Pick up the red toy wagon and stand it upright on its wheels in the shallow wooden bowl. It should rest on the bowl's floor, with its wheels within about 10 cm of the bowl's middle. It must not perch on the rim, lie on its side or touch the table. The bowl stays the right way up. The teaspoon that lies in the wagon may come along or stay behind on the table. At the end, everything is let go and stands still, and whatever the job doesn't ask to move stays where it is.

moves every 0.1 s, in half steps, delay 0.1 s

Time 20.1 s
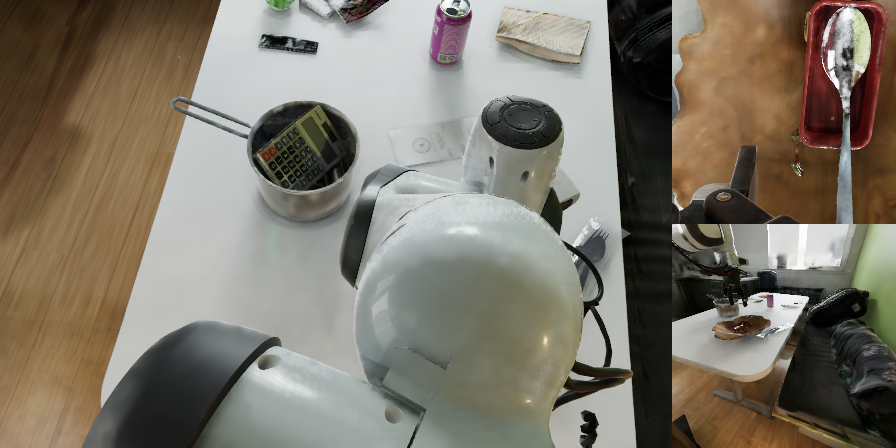C560 R549702346508600501404507528088e504568258

hold
hold
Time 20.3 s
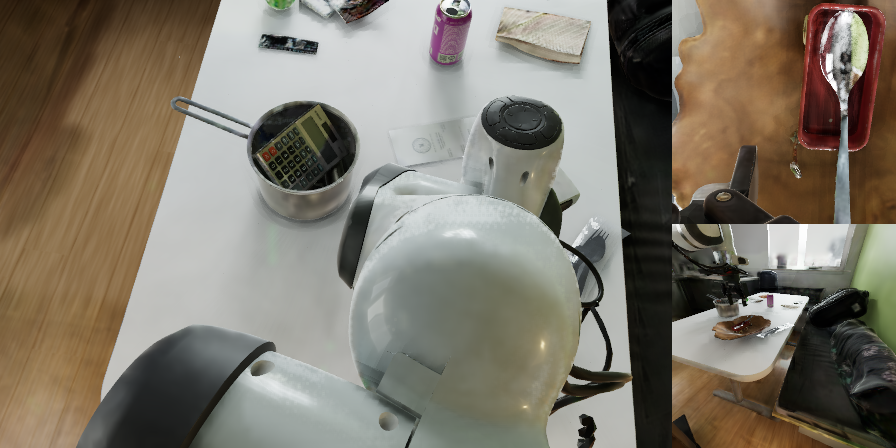C560 R549701346508600501404507528088e504568257

hold
hold
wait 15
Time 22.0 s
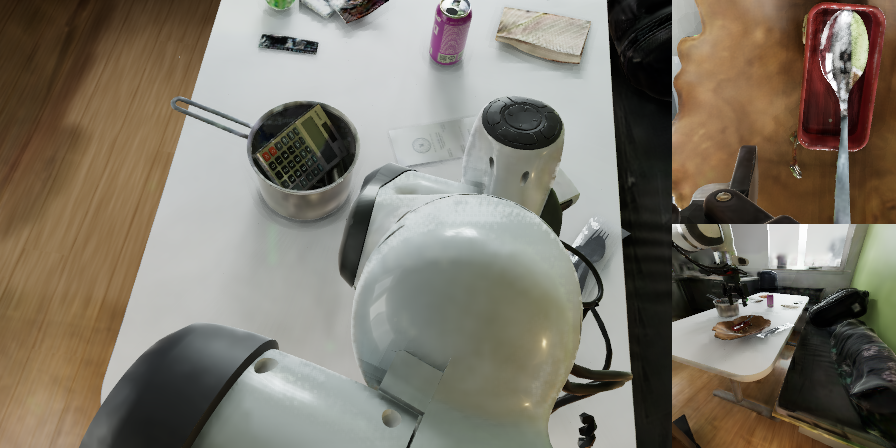C560 R549702346508600501404507528088e504568257

done
